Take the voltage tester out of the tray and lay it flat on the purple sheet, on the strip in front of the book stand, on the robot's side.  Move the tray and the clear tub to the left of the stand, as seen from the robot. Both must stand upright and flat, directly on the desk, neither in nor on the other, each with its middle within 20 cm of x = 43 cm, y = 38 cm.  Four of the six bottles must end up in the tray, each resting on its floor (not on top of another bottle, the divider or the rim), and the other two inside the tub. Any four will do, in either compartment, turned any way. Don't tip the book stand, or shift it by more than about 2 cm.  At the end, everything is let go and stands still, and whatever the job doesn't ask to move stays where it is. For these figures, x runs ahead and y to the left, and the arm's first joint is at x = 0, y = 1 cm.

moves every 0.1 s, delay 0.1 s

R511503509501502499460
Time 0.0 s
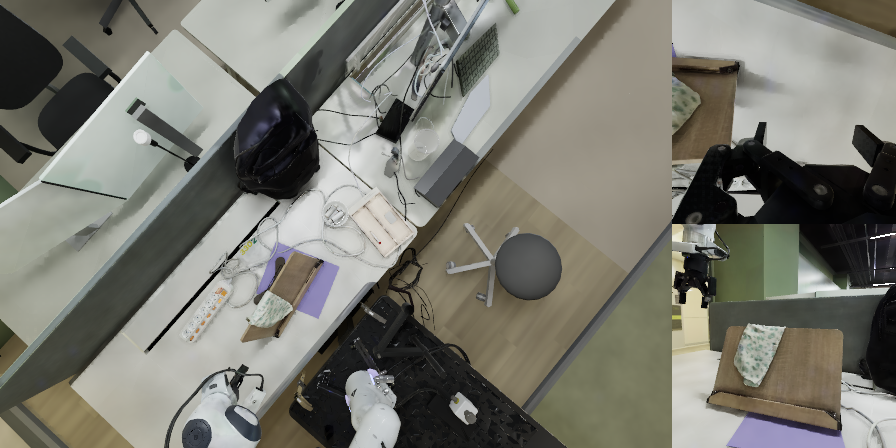C586 R417748128492598485454483413088e525640093

R521507519501504499460
R531509528502505499460
R538510535503505499460
R541508536503503500464
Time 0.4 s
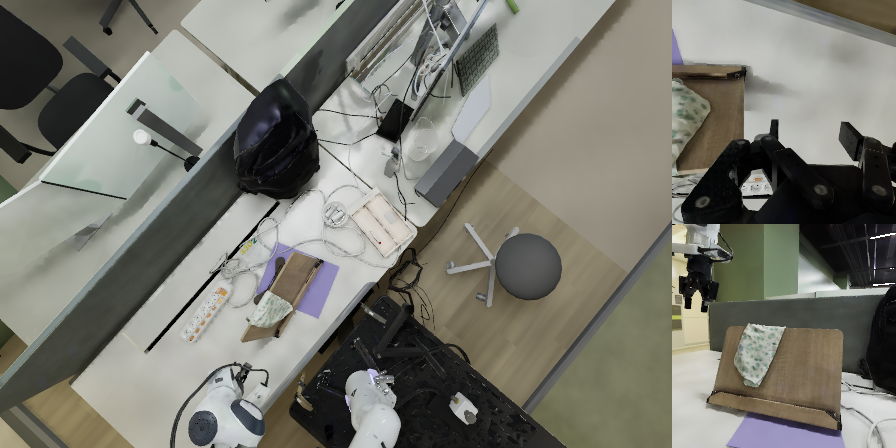C586 R422751132493599484450483415061e526640093

R541507535503502500474
R541506534503502500483
R541506533503501500493
R540507533
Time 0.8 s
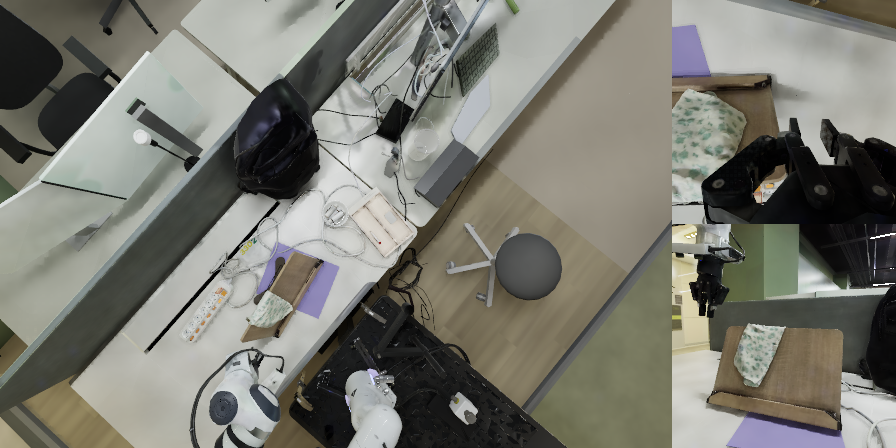C586 R432754142494599486446485417029e529640093

R540507533503501500500
R540507534
R540507533
R539507533502500501500
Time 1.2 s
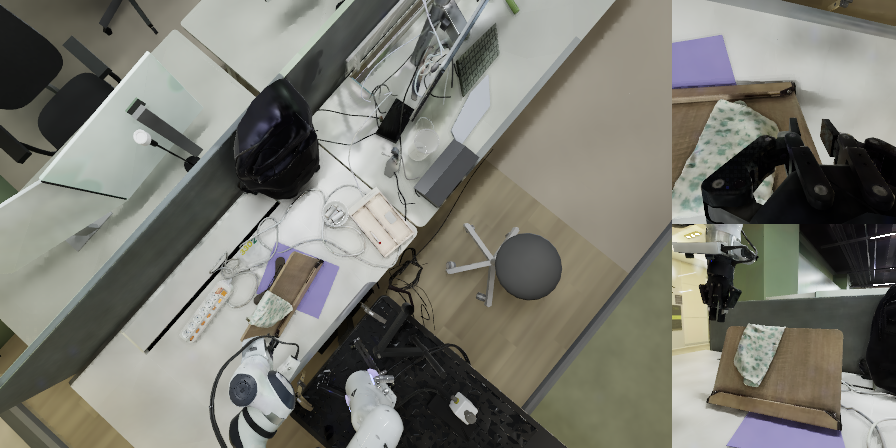C586 R443757152494599487444486418030e531640093

R539507533502500500500
R539507533503501500500
R539507533
R538508533503501500500
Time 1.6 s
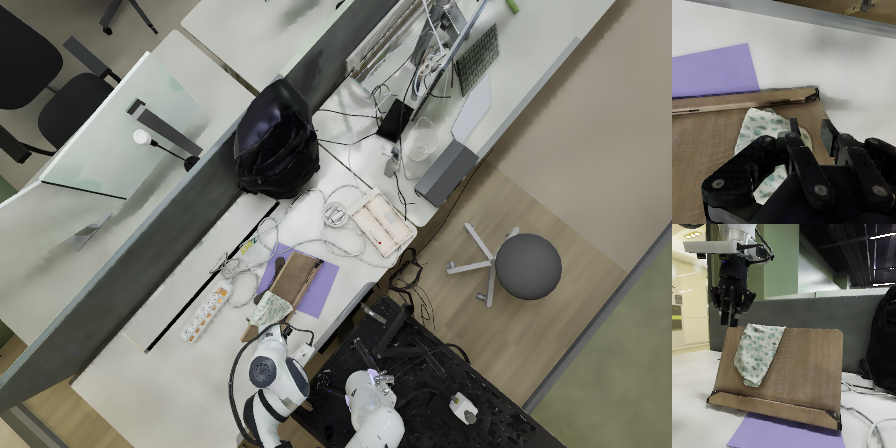C586 R454760162494599488443487419030e532640094

R538508534
R538509534502501499500
R538510535
R538511535502501499500
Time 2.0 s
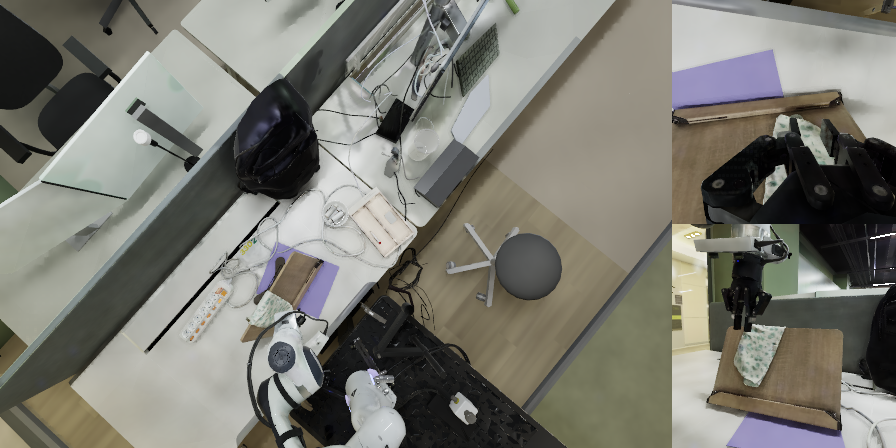C586 R464762171494599489441488421030e533640095

R537512536502501499500
R537512537502501499500
R537511537502501498500
R537511538502501498500
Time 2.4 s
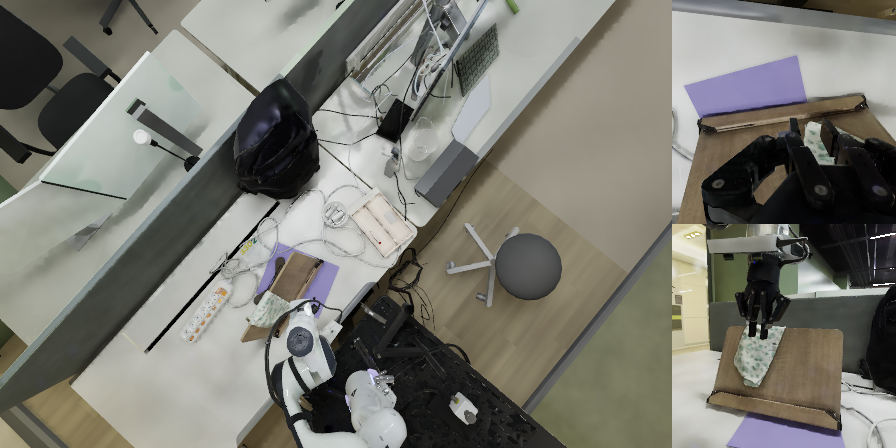C586 R475766180493599490438488422030e532640098

R536510539502501498500
R536509540502501498500
R536509541502501498500
R537510541502501498500
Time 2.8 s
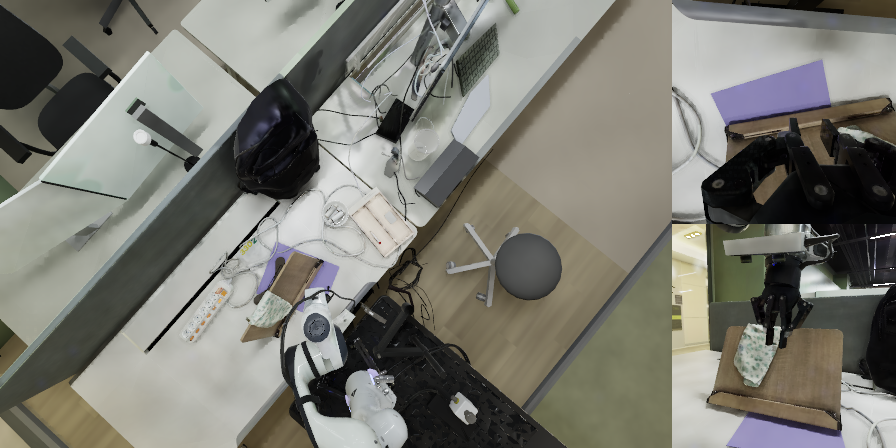C586 R486769189494599492436490424030e530640102

R537510541502501498500
R537511541502501498500
R537511541501501498500
R536511541501502498500
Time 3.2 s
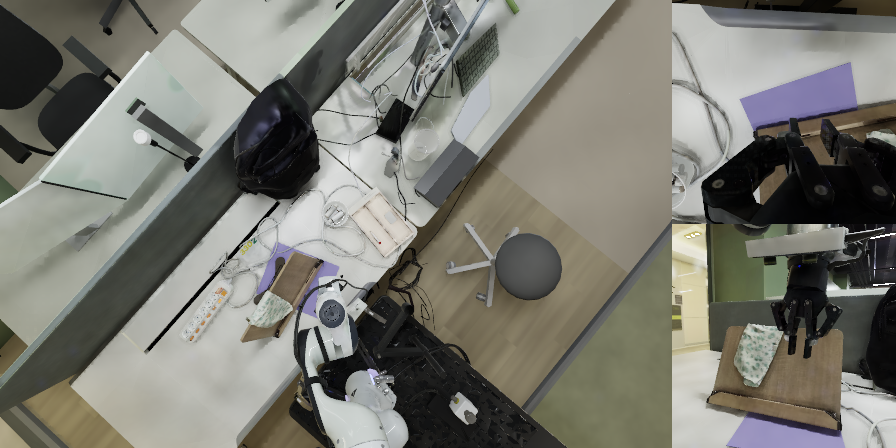C586 R496772199495600494434492425030e528641108

R535511541
R534511541501502499500
R534511541501502499500
R535511541
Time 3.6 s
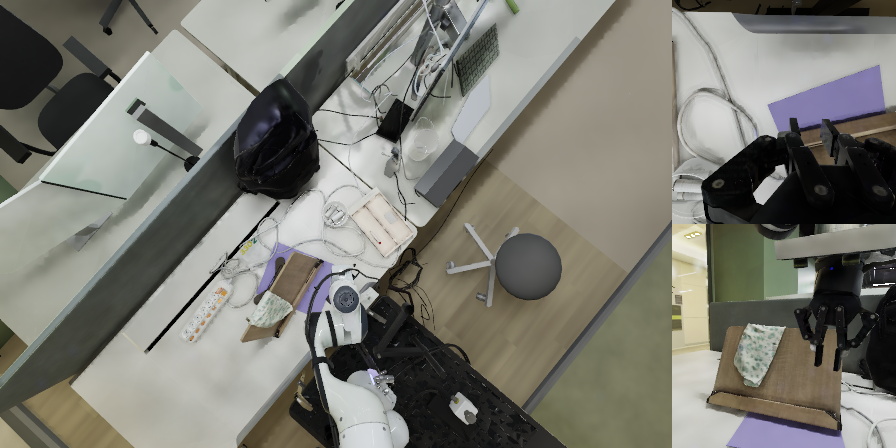C586 R507775208496600495432494427030e524643115

R535511541501501499500
R536511542501501499500
R536511542
R536512542501501500500
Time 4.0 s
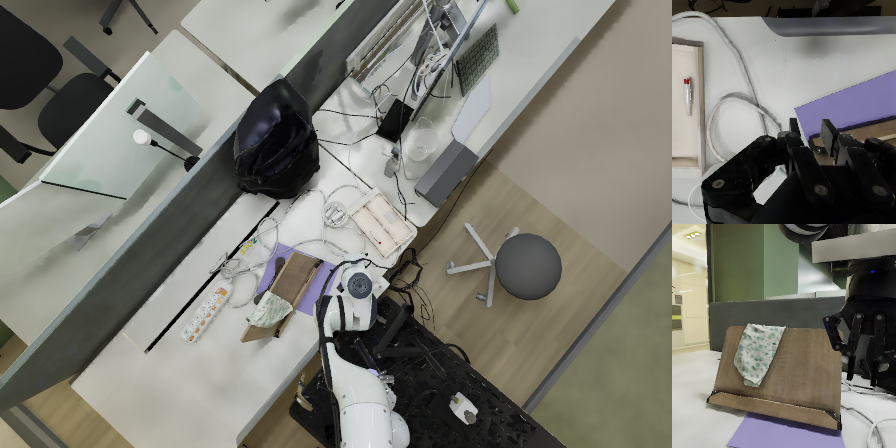C586 R517778218497600495430495429030e521646123

R536512542
R536512542501501500500
R536512542
R536511541500501499500
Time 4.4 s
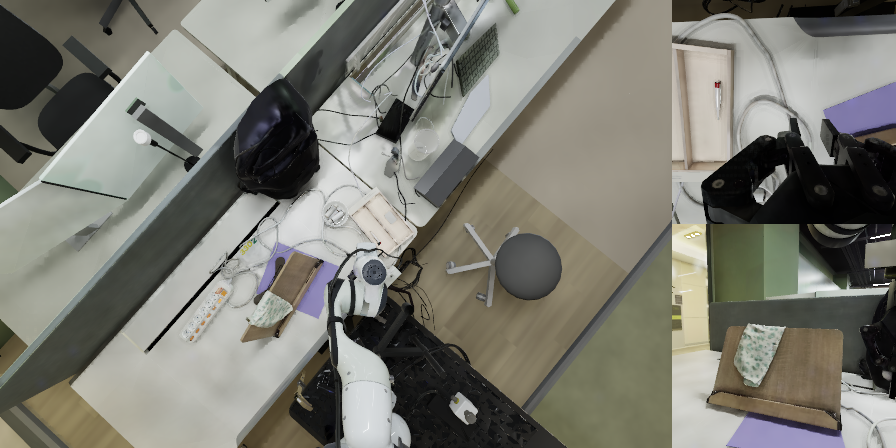C586 R528781228498600497428496430030e520650131

R535511541500501499500
R535511540500501500500
R534511539499502500500
R533511538
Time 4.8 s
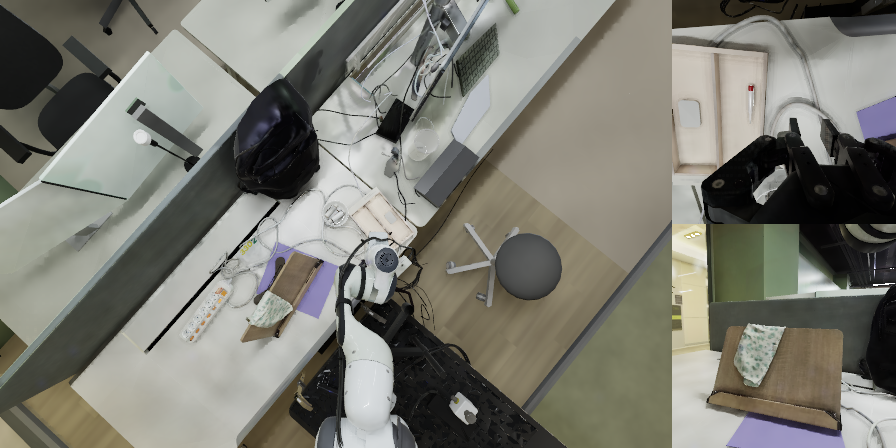C586 R539785238499600499427499432030e519655140

R530510536499502501500
R522508530
R517509526500501501500
R513508522
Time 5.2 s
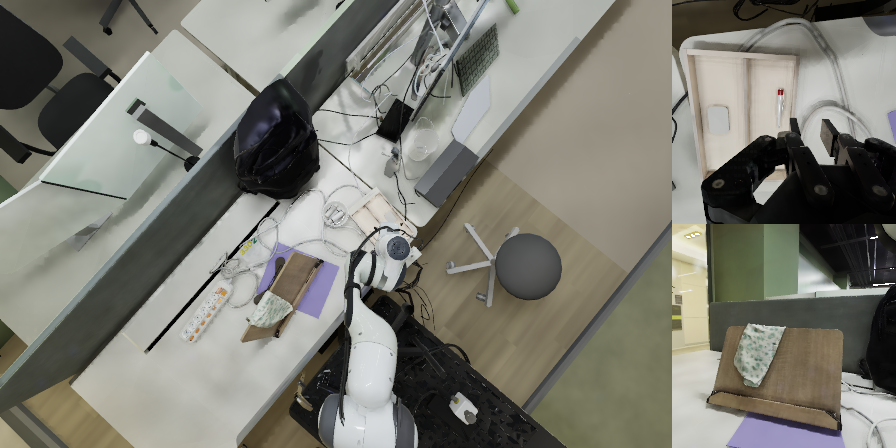C586 R548787246501600499425500434030e520661148

R510508519499501502500
R508507517
R507506515499501502500
R506505513
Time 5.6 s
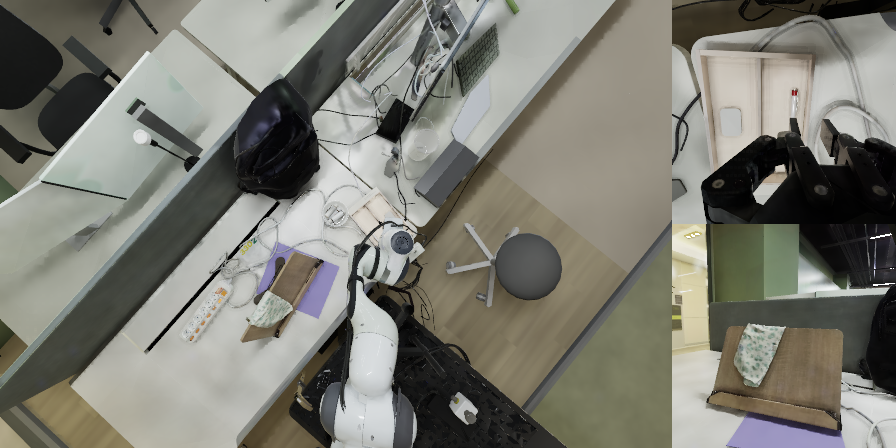C586 R552790251502600500423501436030e521665152

R505504512
R505504511500500502500
R505504511
R503502509
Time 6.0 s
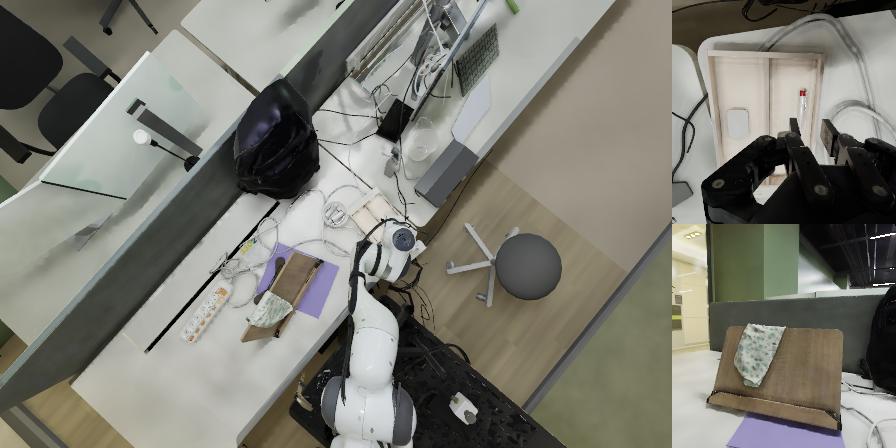C586 R554791253502600500423502437030e521667154

R501501508
R500500507
R499500506
R499500505
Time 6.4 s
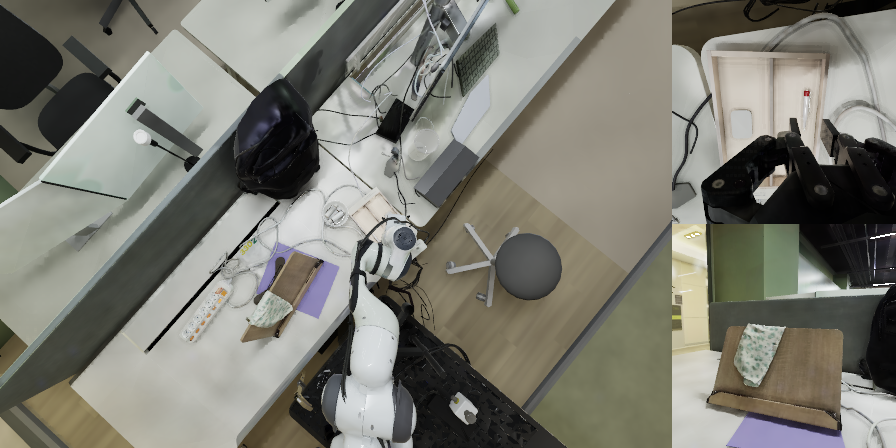C586 R555792254502600500423502437030e521668155

R499500504
R500500502
hold
hold
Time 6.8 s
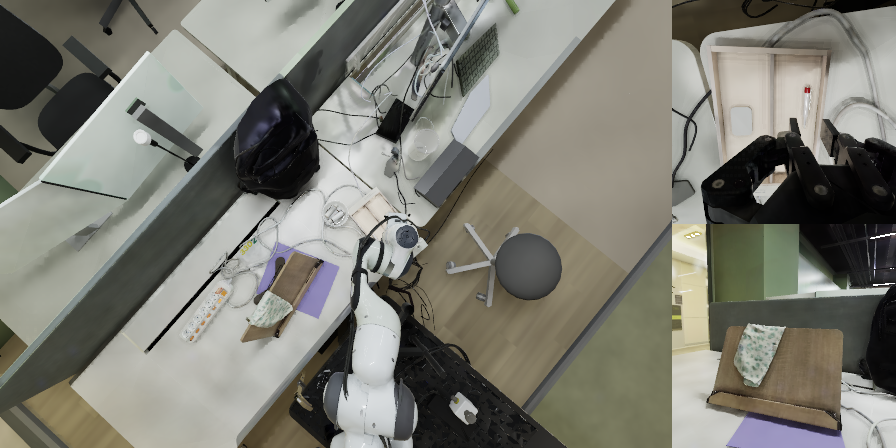C586 R555792255500600500423500436030e522668155

hold
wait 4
R499514500498500503500
R497528500495500505500
R497541501493499507500
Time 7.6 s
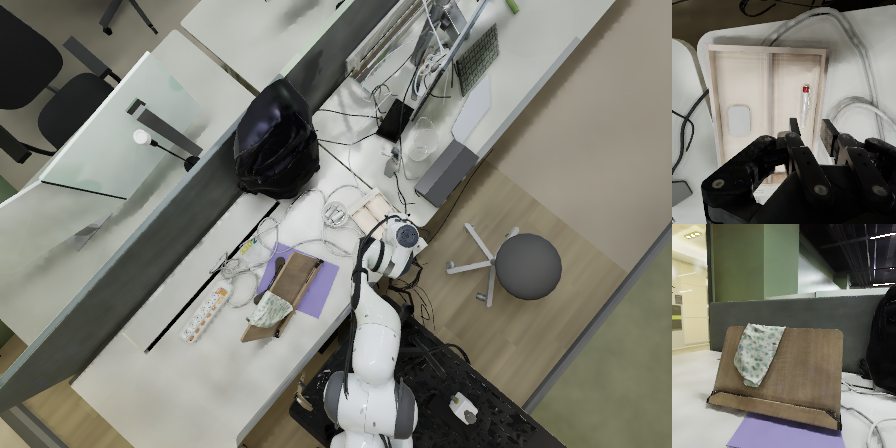C586 R554793255498600499423498436030e523670156

R499549504493499508500
R499551505493498508500
R499547506494498507500
R499536507495498506500
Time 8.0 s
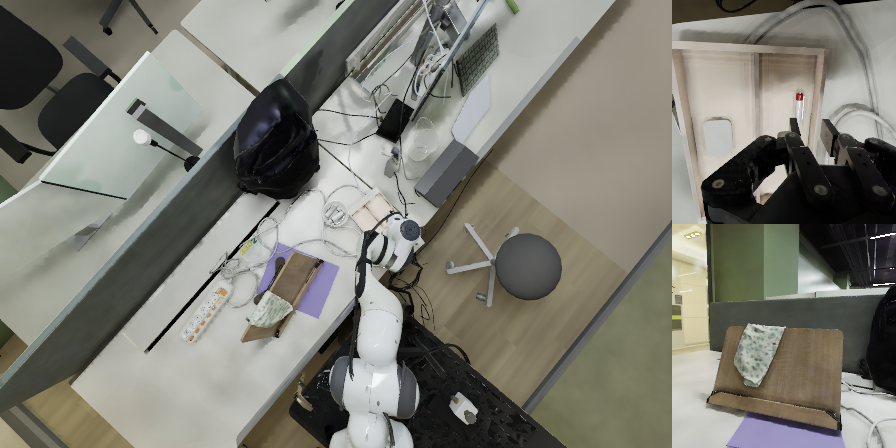C586 R553806253490599491424487436030e526678162

R498529507497499503500
R498522506
R498519504
R498516503
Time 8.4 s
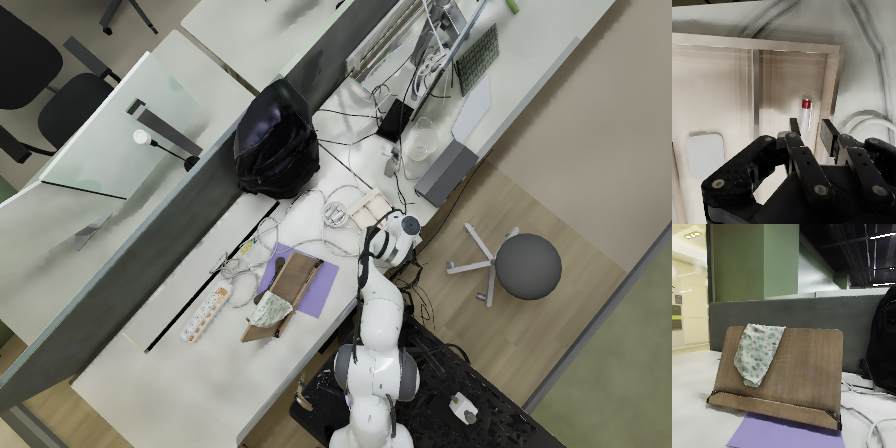C586 R552815254487598487425482436030e528685167

R499514503
R501509504
R501509504
R502509504
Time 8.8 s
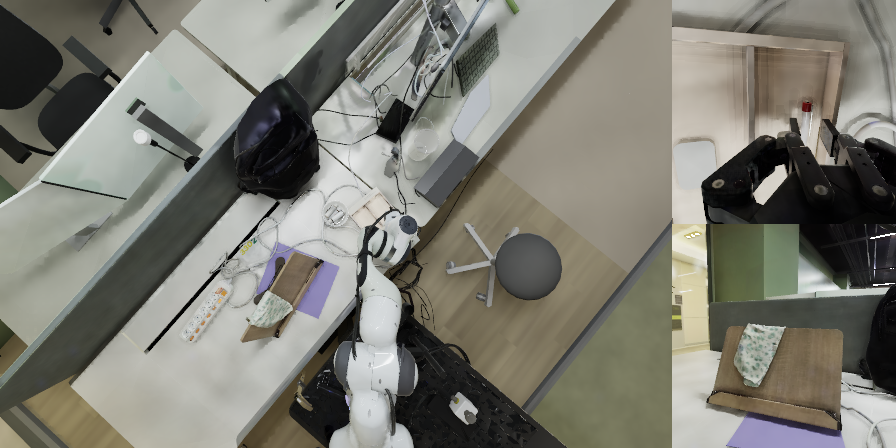C586 R551819253486598486426480436030e528688168

R501510503
R502511503
R502509504
R503507505
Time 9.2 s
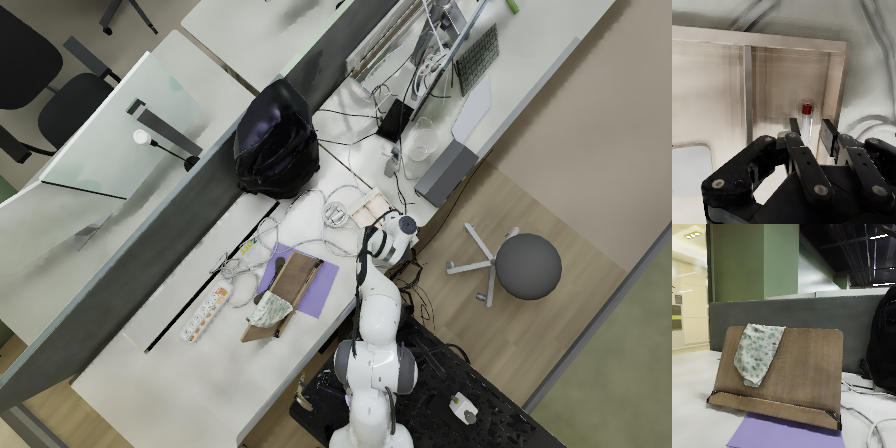C586 R551821253486598485426480436030e528689168

R503505505
R503503505
R502503505
R502503505
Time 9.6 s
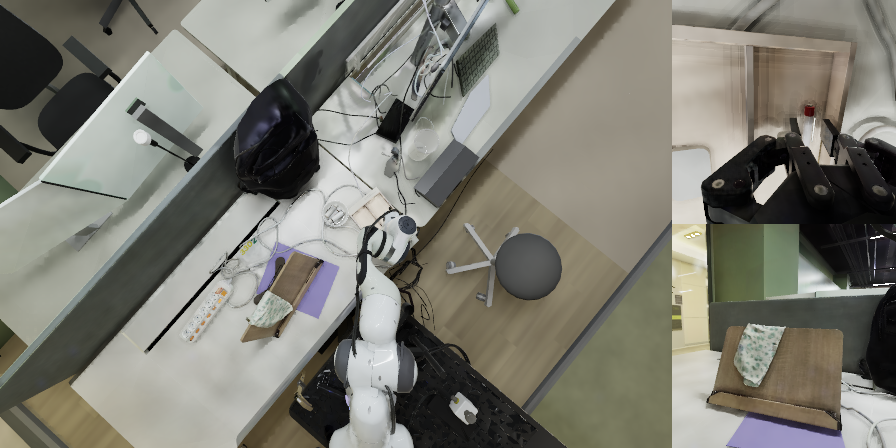C586 R551822253486598486426480436030e528689169

R502503504
R502502502
R502501501
hold
